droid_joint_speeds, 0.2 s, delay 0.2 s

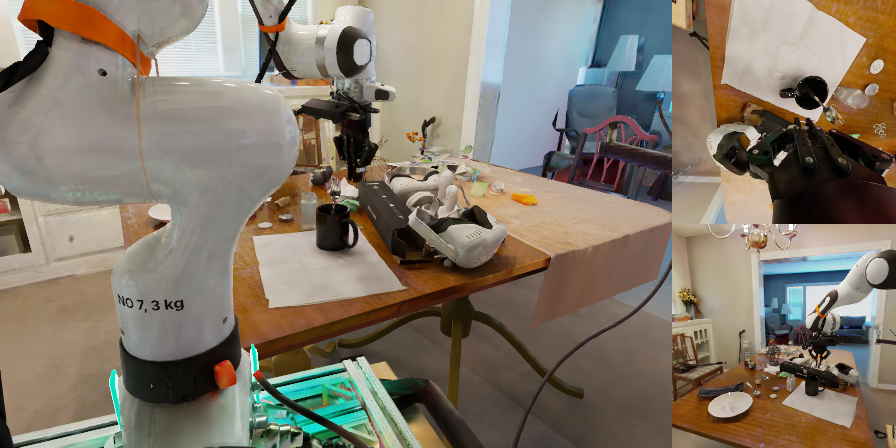R joints -6 16 -33 -118 12 135 25, 473 -375 181, 5 -3 -100, 95 32 3, 15. Camera -403 -35 416, 89 -30 -35, -32 -95 1

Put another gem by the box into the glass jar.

[0.06, 0.11, 0.06, 0.22, 0.02, -0.12, 0.15, 1.00]
